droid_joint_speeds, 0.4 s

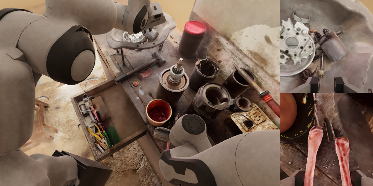R joints 21 20 8 -151 -18 170 81, 347 -79 44, 0 0 -100, 19 -98 0, 56. L joints -4 41 3 -86 -7 148 7, 783 289 209, 37 -3 -93, 60 -75 26, 19. Camera 149 3 770, 43 22 -88, 47 -88 1

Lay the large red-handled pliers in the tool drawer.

[0.01, 0.01, -0.01, 0.00, 0.00, 0.00, 0.00, 0.80, 0.00, 0.00, 0.00, 0.00, 0.00, 0.00, 0.00, 0.76]
